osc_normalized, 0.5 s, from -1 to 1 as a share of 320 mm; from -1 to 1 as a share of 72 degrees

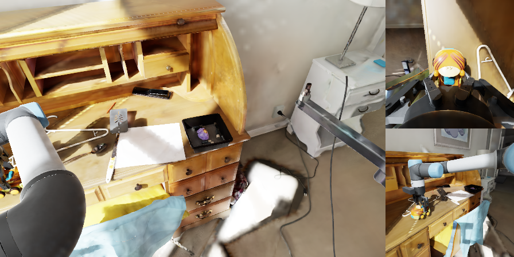R 824 327 67, 0 0 -100, 100 -9 0, 70. Camera 126 -7 759, 64 -32 -70, -44 -90 1

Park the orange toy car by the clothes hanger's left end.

[-0.001, 0.002, -0.045, 0.000, 0.000, 0.000, 0.30]
